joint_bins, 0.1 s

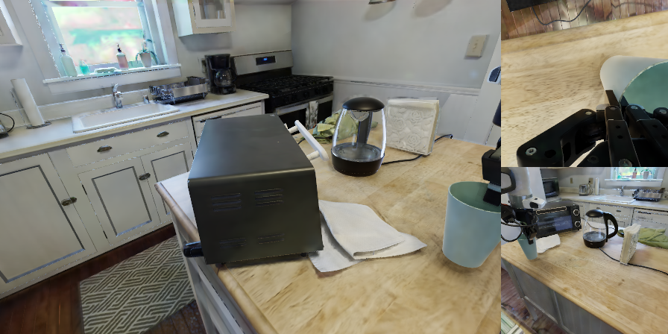R joints -2 -26 -10 -162 2 134 2, 335 -42 135, -1 11 -99, 23 97 10, 4. Camera 311 465 389, 72 -52 -45, -62 -78 -8

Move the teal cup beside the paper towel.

129 131 128 127 128 132 128 0
